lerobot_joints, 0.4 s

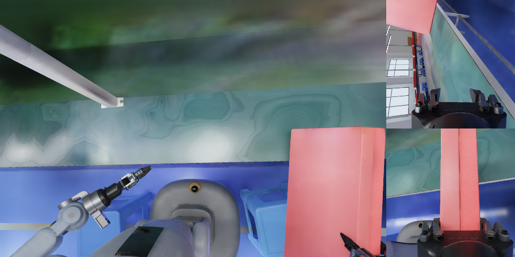R joints -22 -73 -42 114 88 -32 -62, 120 -511 332, 34 19 -92, -4 -98 -22, 60. L joints 120 -29 -36 -132 62 -13 -10, 263 91 100, 56 -76 -33, -20 26 -94, 57. Camera 298 -200 1008, 13 13 -98, 2 -99 -13
{"right_j1.pos": -21.9, "right_j2.pos": -73.1, "right_j3.pos": -42.2, "right_j4.pos": 113.8, "right_j5.pos": 87.5, "right_j6.pos": -32.0, "right_j7.pos": -62.2, "right_grip.pos": 58, "left_j1.pos": 120.3, "left_j2.pos": -28.6, "left_j3.pos": -35.7, "left_j4.pos": -131.6, "left_j5.pos": 62.2, "left_j6.pos": -13.5, "left_j7.pos": -9.6, "left_grip.pos": 55}

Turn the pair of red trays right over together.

{"right_j1.pos": -22.8, "right_j2.pos": -68.3, "right_j3.pos": -57.4, "right_j4.pos": 109.2, "right_j5.pos": 100.7, "right_j6.pos": -30.9, "right_j7.pos": -65.0, "right_grip.pos": 17, "left_j1.pos": 120.3, "left_j2.pos": -28.6, "left_j3.pos": -35.7, "left_j4.pos": -131.6, "left_j5.pos": 62.2, "left_j6.pos": -13.5, "left_j7.pos": -9.6, "left_grip.pos": 55}
